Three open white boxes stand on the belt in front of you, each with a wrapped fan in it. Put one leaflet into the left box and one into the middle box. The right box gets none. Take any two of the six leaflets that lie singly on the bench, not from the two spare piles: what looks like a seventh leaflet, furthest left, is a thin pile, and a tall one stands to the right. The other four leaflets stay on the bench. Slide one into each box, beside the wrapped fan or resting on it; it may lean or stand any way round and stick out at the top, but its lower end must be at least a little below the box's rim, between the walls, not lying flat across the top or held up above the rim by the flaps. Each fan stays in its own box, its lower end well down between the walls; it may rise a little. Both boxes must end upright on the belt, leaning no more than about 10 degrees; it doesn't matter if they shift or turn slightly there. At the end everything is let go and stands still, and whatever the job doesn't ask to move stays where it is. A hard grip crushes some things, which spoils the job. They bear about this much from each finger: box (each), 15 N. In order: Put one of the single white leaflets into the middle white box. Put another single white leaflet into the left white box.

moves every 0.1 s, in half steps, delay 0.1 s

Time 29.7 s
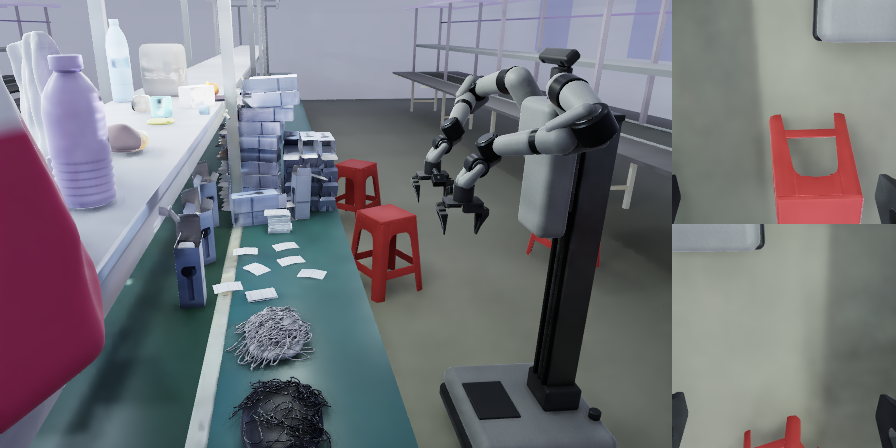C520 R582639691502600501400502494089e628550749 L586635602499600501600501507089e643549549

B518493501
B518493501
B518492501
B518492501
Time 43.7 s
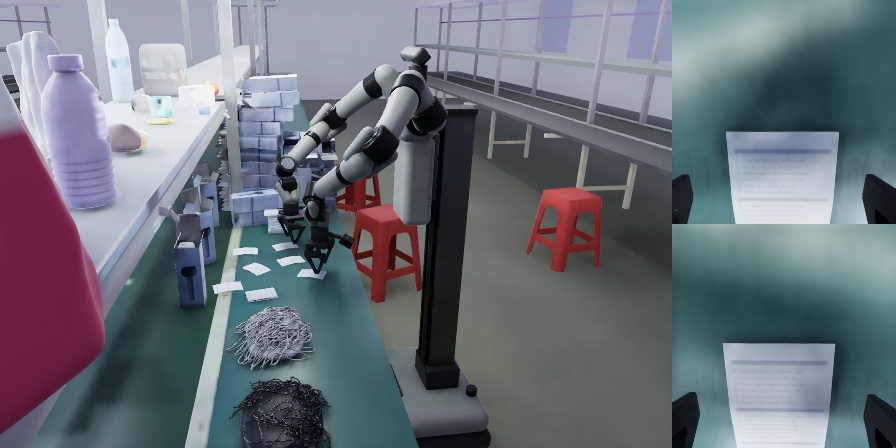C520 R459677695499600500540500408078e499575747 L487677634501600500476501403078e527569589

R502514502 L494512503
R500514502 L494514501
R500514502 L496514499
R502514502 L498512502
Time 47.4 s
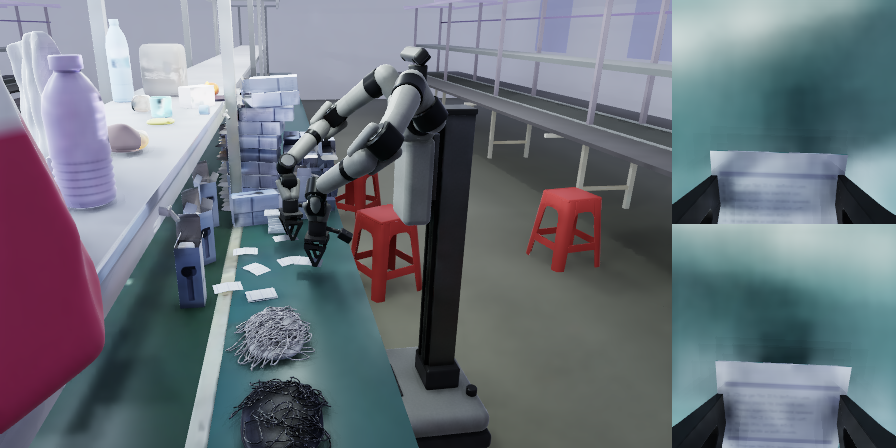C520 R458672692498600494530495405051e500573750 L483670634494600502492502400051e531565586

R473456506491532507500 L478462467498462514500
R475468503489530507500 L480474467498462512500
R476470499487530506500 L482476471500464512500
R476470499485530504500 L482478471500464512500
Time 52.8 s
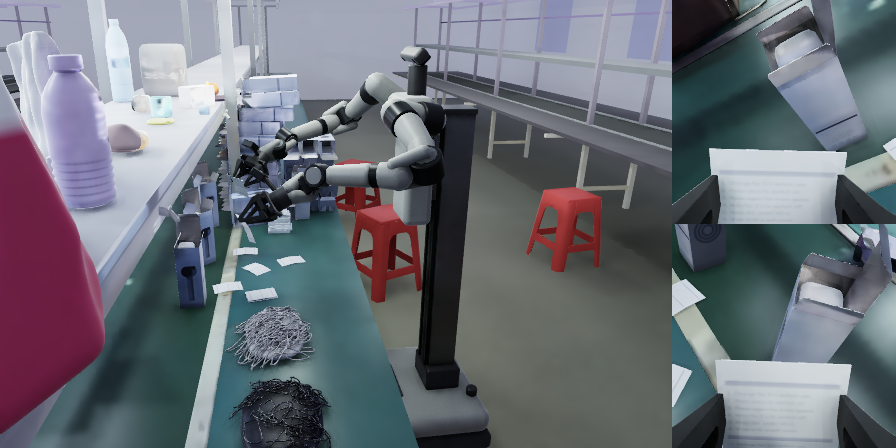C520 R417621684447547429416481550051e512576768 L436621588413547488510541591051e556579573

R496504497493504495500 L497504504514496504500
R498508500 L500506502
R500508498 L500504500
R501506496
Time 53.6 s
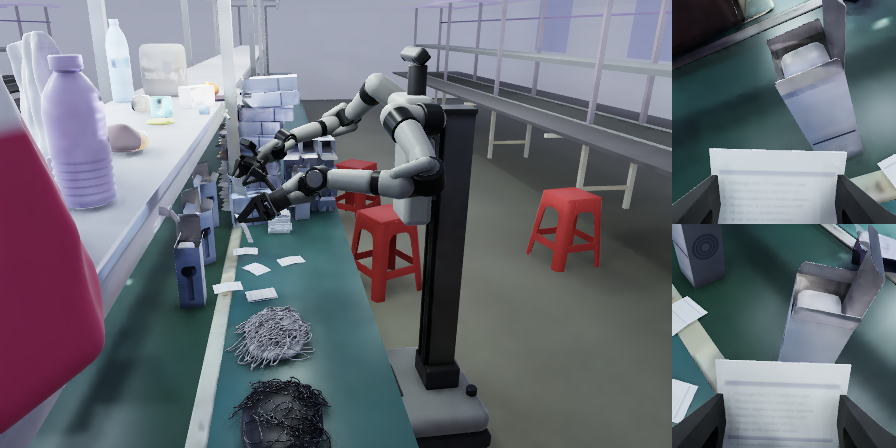C520 R416621684447545428416487553051e512578767 L435620587412545488505535594051e557586575

hold
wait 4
R497496495499498504500 L494498499506496503500
R495494489499498506500 L488496496511494508500
R493490481498498512500 L481492489518488513500
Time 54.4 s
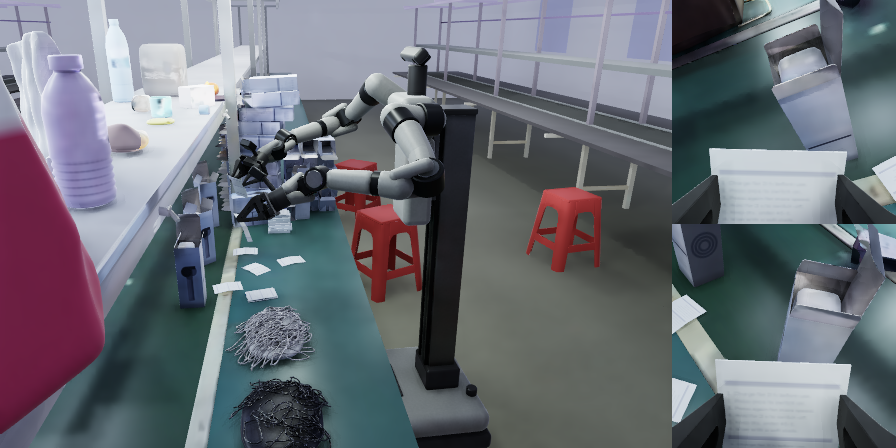C520 R416621684447545428416486553051e512578767 L434620588411544489504532595051e557588576

R487486474498496518500 L478490483524486513500e497572534
R488486472497496520500 L476492487530486516500e494576542
R488486472495496520500 L475500490530486514500
R488486472496496518500 L475498490530488514500
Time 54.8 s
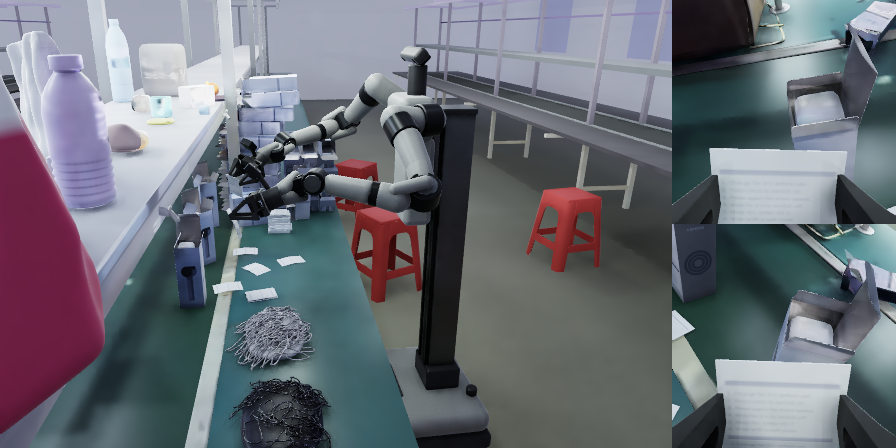C520 R414618679443537426418477552051e510581765 L429616585407535488492514599051e556599582

R490488472498498518500 L473488488530488516500e483560548
R490484470497498520500 L474484484530488518500e480564558
R488482470495496520500 L473490492530490516500
R488486472496498518500 L475500492530492514500
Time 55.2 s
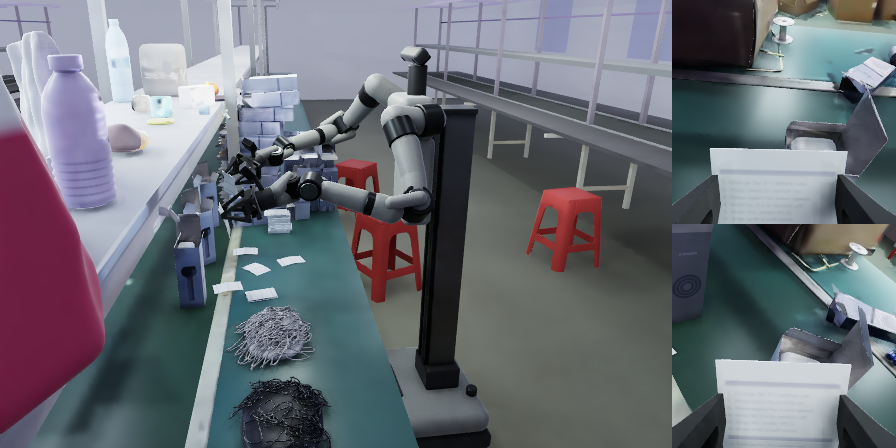C520 R411615674440528425420467551051e509585762 L423613582404526487484491598051e552610591

R490488472498498518500 L473490488530492516500e472536553
R490484470497498520500 L472482486530492518500e468536558
R490484470497498520500 L471484492532492519500
R486486470497498520500 L469492494530494516500
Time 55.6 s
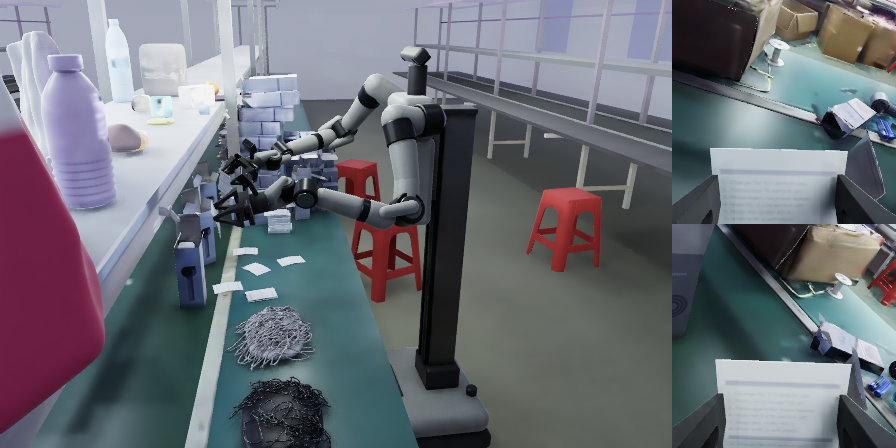C520 R409613668438518424425457550051e507589756 L418612579402517486481465592051e546617601

R484488468497498522500 L465488491530496518500
R475498462498498528500 L455492488527496522500e455508546
R468506455500498532500 L448504493525498524500e448504551
R468524469499498522500 L458524512518500517500
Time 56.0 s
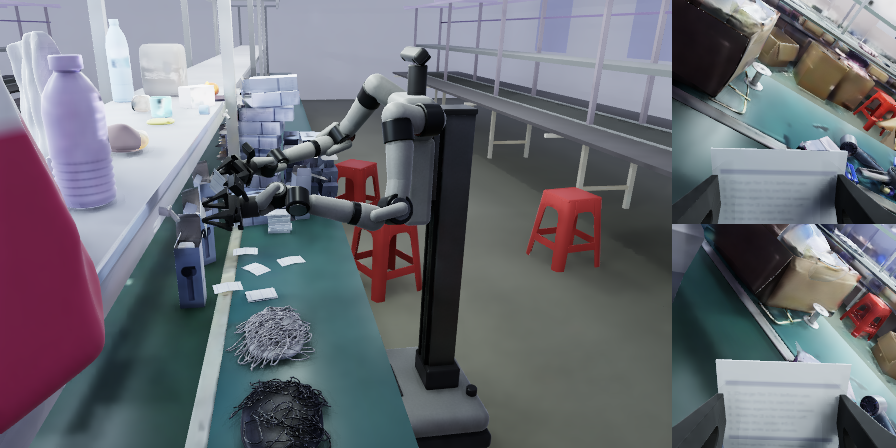C520 R404613663436508423433445550051e505593750 L411611577401507486485446583051e540618607

R474530484496498514500 L471534522509500509500
R475536503495498503500 L482538530497500506500
R481540505494498497500 L488540531494500501500
R492524499 L496524518
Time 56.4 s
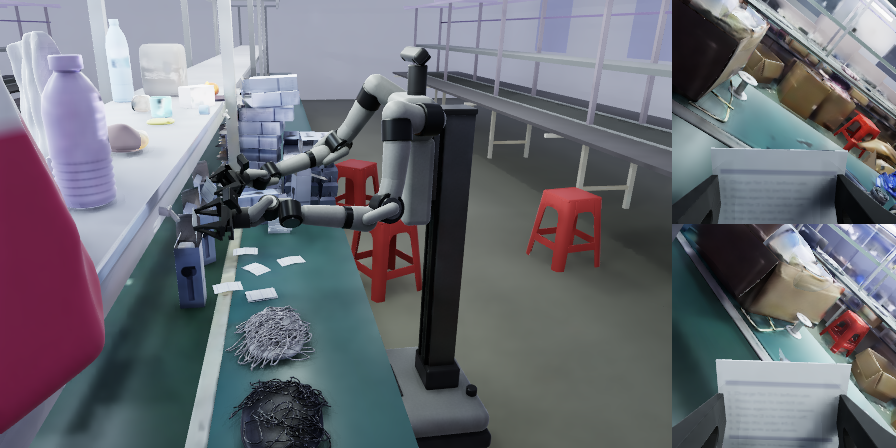C520 R398619662435501424438441552051e502598739 L406617580401499486489441580051e536619613

R499518496489498490500 L499524510484500498500
R498520498484496482500 L499524510472502496500
R496524499483498479500 L498530512475502494500
R500524500484498484500 L500524502477500495500
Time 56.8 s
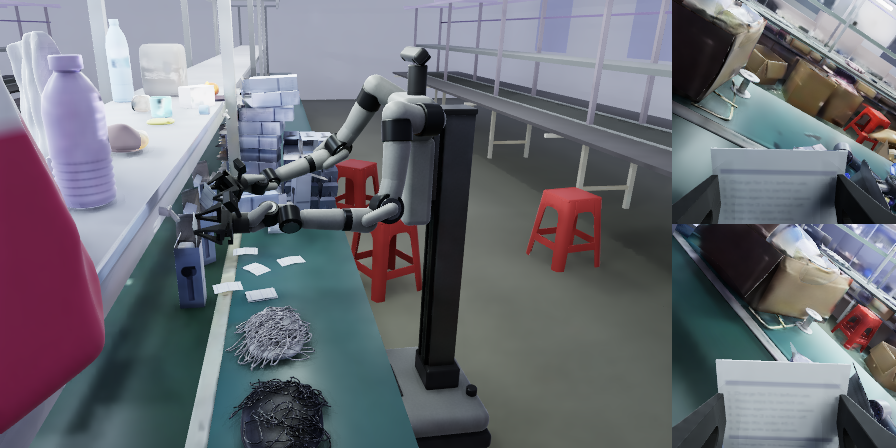C520 R396624662436501423433450555051e502600736 L405622583401499486488450586051e536619614

R503512496489498490500 L500516502484500496500
R500508498497498495500 L499514504494500497500
R500508498 L500512502
R500510498 L499514504
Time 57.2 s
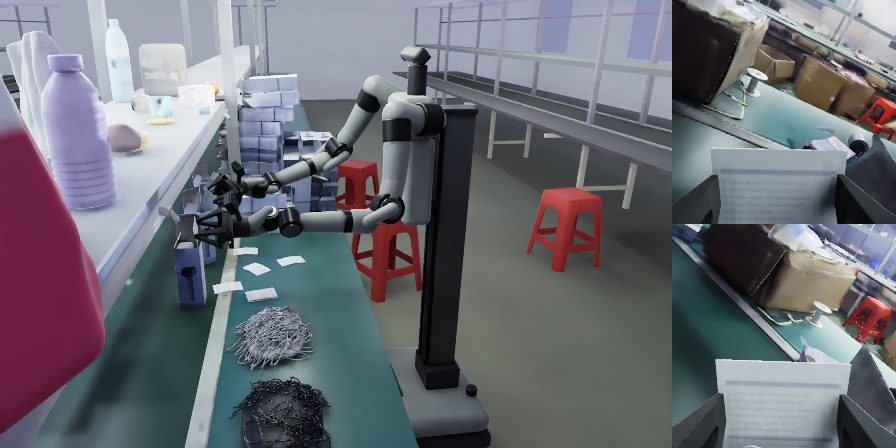C520 R396627663436501423430458558051e502602734 L405625583401499485487457589051e536619614

R500508498 L499514506
R500508498 L499512506
R500512498 L499514506
R502516498 L499514506
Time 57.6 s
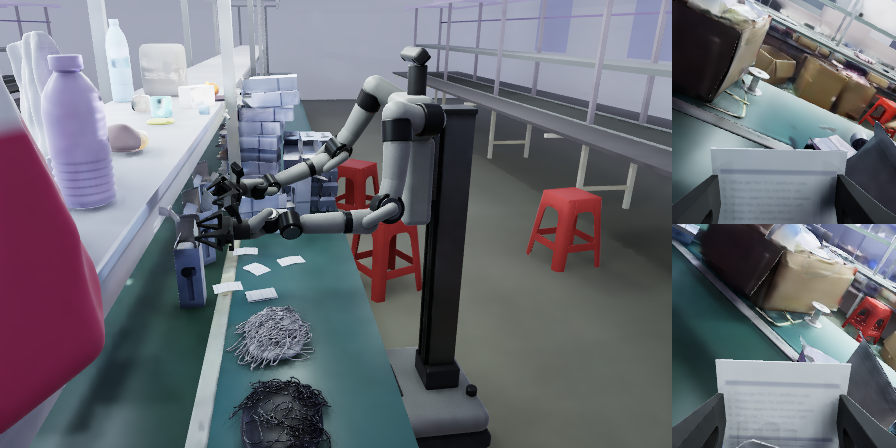C520 R395628663436499423431458559051e502602732 L405626584401499485487457590051e536619614

R502516498 L499512506
R502514498 L499512504
R504514499 L499512504
R504512501 L499512504
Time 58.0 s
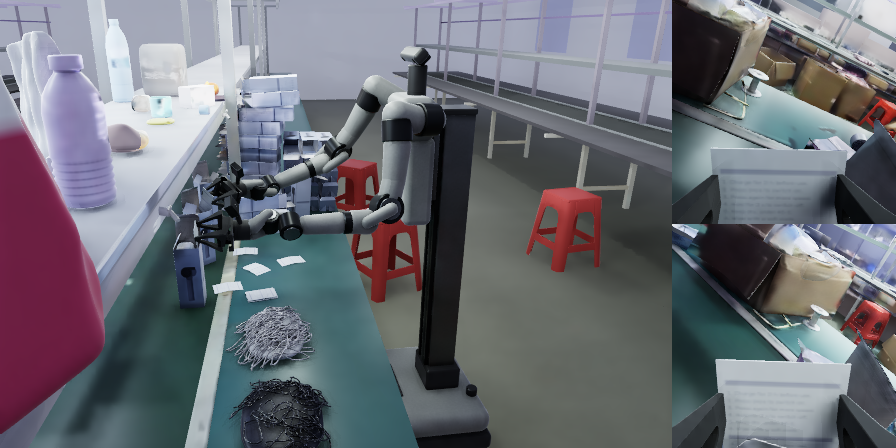C520 R395628663436498424431458559051e502602731 L405627584401498485487458590051e536619614

R504512501 L499510504
R504512499 L499510504
R505510497 L502510502
R502510498 L502510502
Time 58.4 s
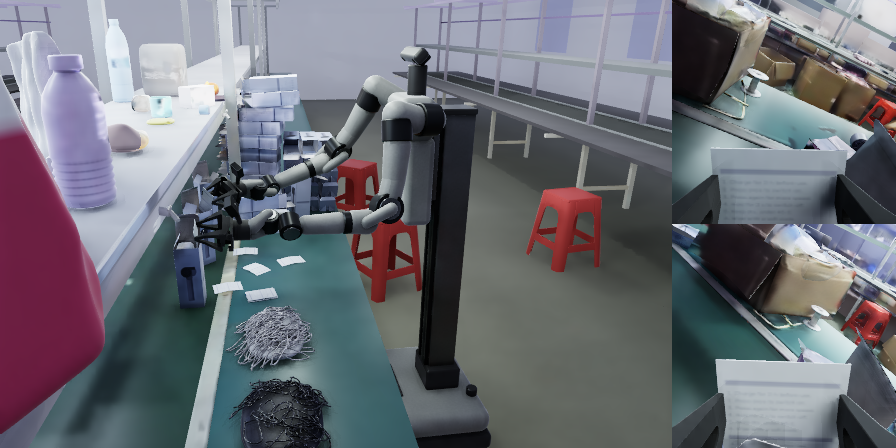C520 R395628663436499423431458559051e502602731 L405627584401498485488458590051e536619614

R502510500 L502510502
R502512502 L502510502
R504512501 L502508500
R504512501 L502508500
R502510500 L502508500
R502506498 L502502500
R502502500 L500498500
R502500498502500498537 L500498502500502500537
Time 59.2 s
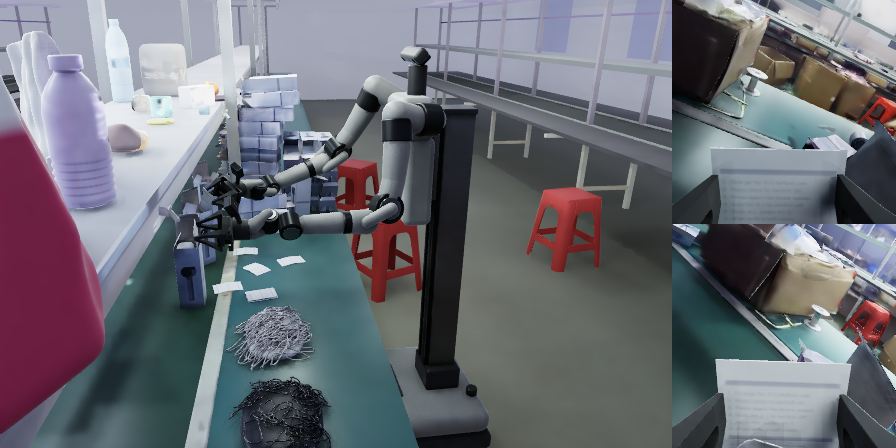C520 R395628663436499423431458558051e502602731 L405627584401499486488458590051e536619614

R503500496500500500537 L500498500500500500537
R499496506498500502525 L500492498500500502525
R497488504498500502507 L498482498499500504507
R497488504 L499480496
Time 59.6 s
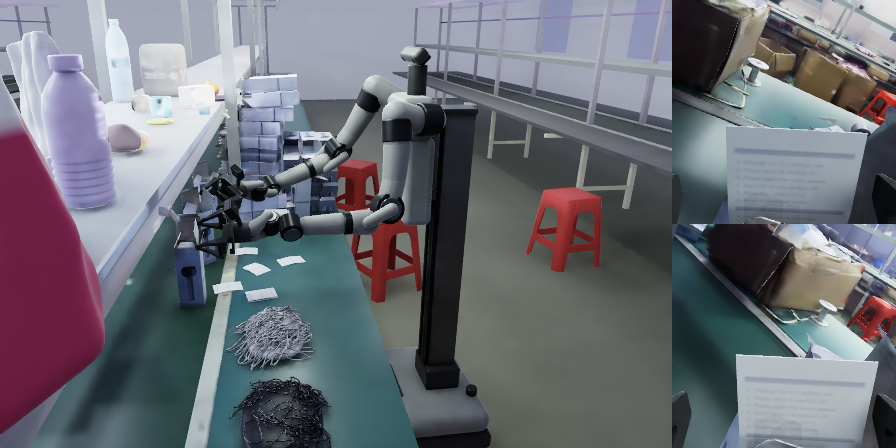C520 R396630662437501423429458557086e502602731 L405629585401501487487458590087e536620614

R498488502 L499480496
R497490504 L499482496
R507492511 L512486500
R515492522 L526490502
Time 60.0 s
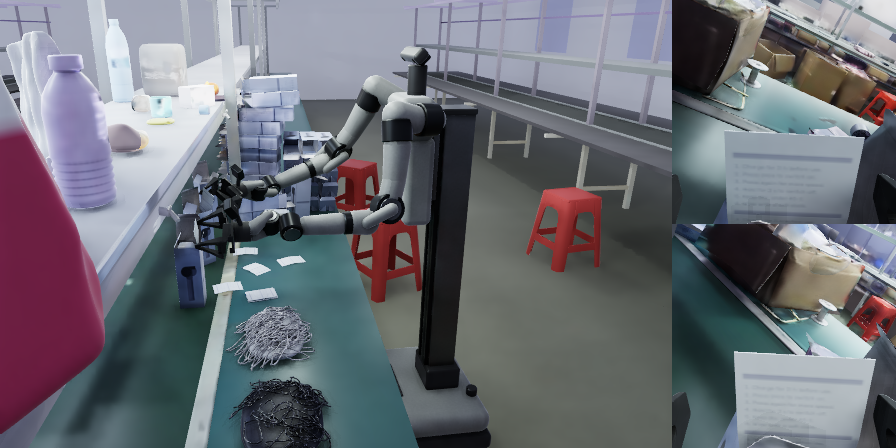C520 R396628663437500422429458557087e503602734 L405627585401499487489459590087e538621614

R530492534 L546494502
R537500539 L554502503
R535502537 L548500501
R526504532 L539500497
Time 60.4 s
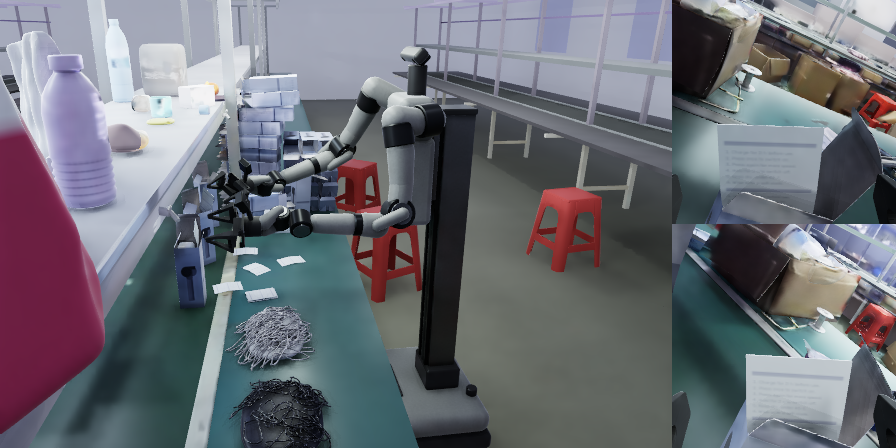C520 R402625667438499422430457557087e506602742 L413625587401499488489459591087e545623613

R521500521 L531496498
R518498515 L525496497
R516498512 L520496499
R512502512 L517498496
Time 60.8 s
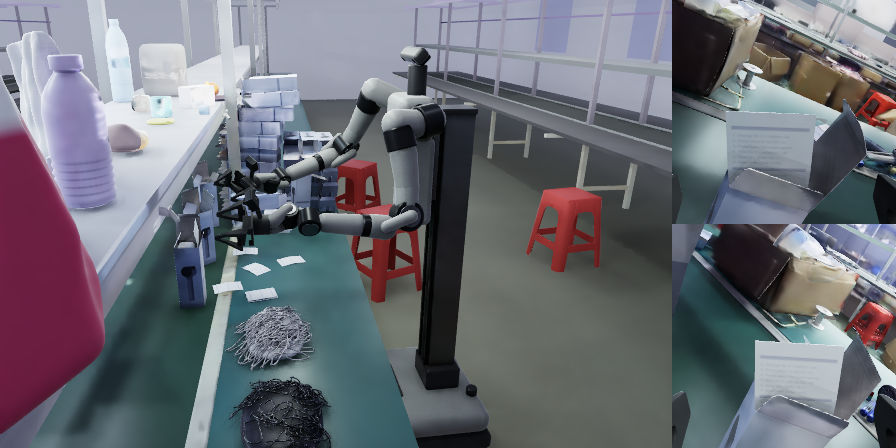C520 R407624671437499422430457557087e510602749 L419624588401499488489459591087e551625613

R511504510 L515498496e510510514
R509504507 L513500496e508510515
R509502505 L512498502
R507500507 L509496505
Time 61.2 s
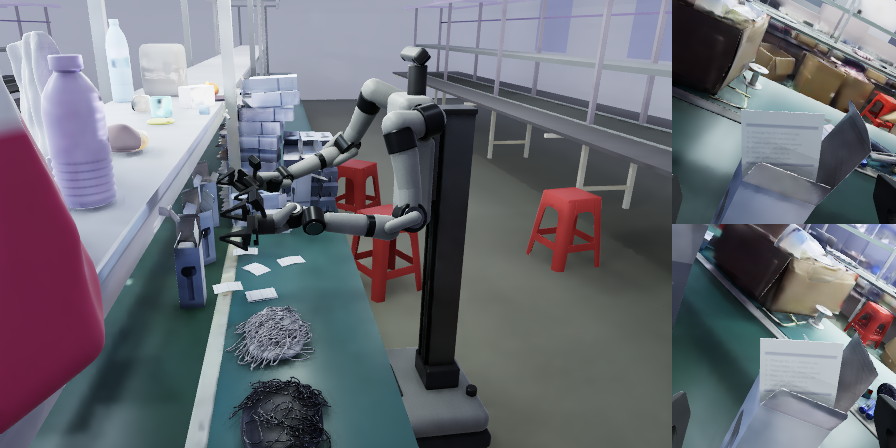C520 R409623672437500422430457557087e511601752 L422623587401500486488458590087e553627614

R507502507 L510496503
R503504505 L506498501
R502506502
R502506502
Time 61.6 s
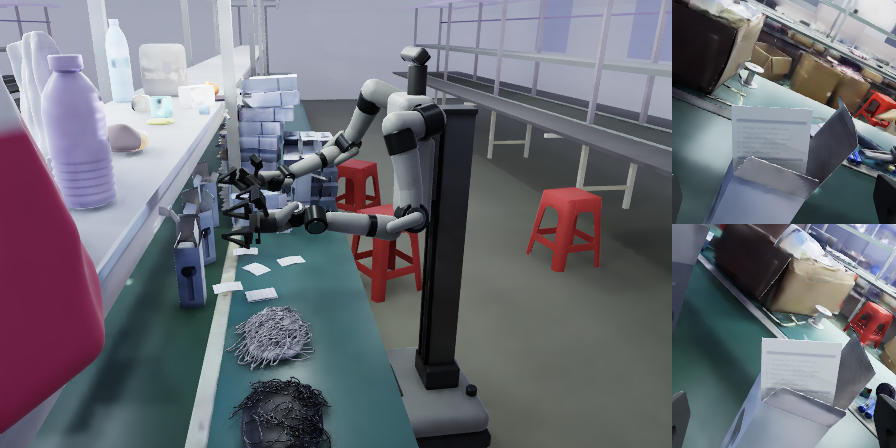C520 R410623673437500422430457557087e511600753 L422623588401499487489458590087e554627614

R500504502
R500504502
hold
hold
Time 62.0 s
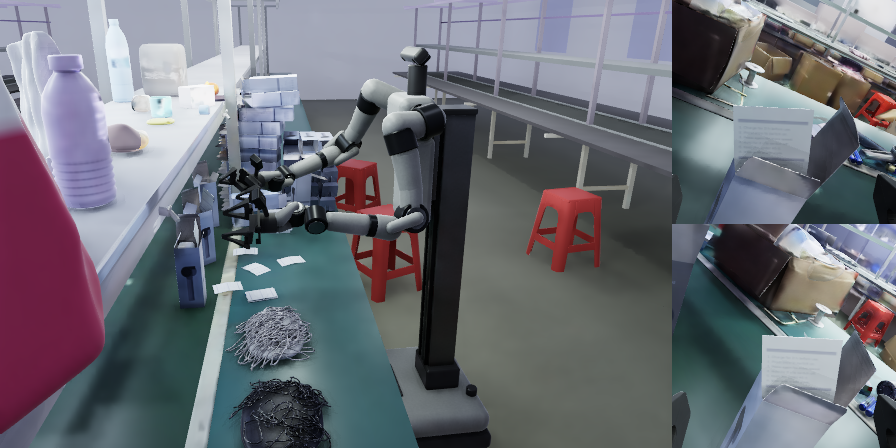C520 R410624673437500422430457557087e512600753 L423623588401499487488458590087e554627614

hold
hold
hold
hold
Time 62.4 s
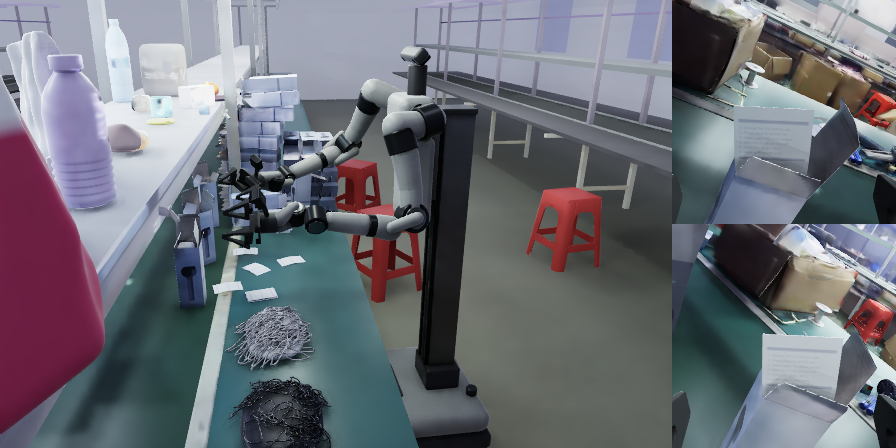C520 R410624673437500423430458557087e512601753 L423623588401499487488458590087e554627614

hold
hold
hold
hold
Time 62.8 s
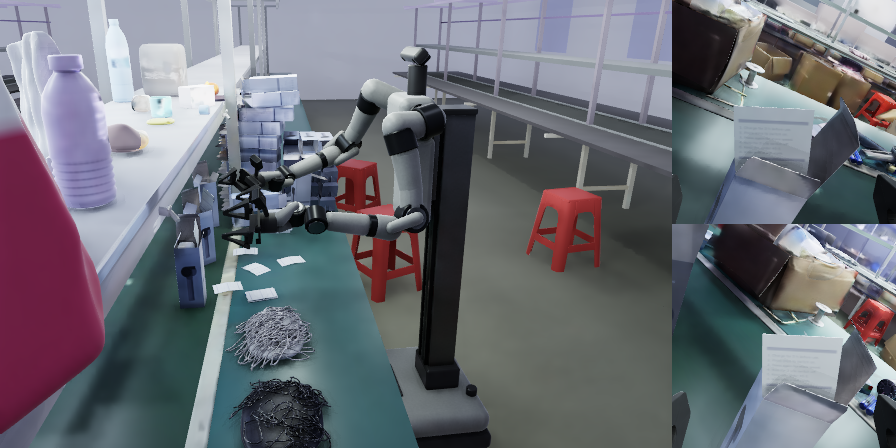C520 R410624673437500423430458557087e512601753 L423623587401499487488458590087e554627614

hold
hold
hold
hold
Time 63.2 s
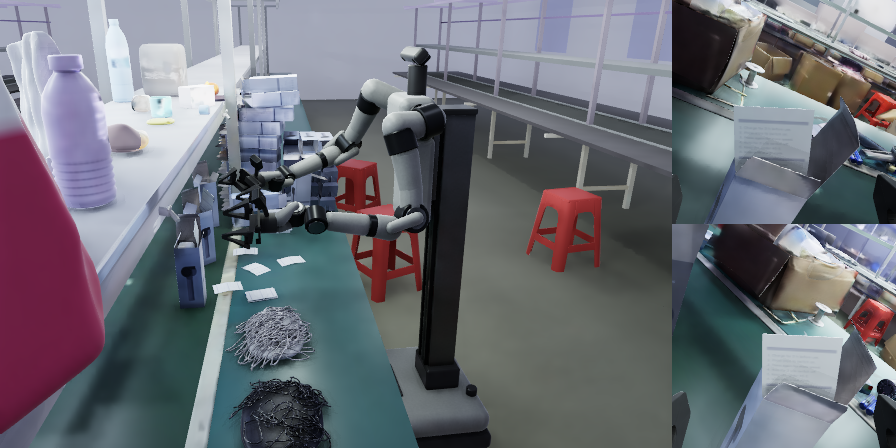C520 R410624673437500423430458557087e512601753 L423623588401499487488458590087e554627614

done
